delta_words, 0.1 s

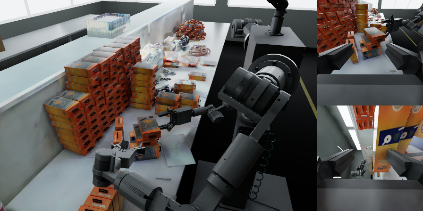R 0 739 1055, -90 -1 -43, -1 100 -1, 74. L -121 693 809, 15 37 92, 99 0 -16, 72. Camera 942, 0 51 86, 100 0 0

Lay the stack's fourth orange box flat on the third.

R left 15 up 1 near 4 tipaway 0 open 1 L right 0 tipaway 0 open 2
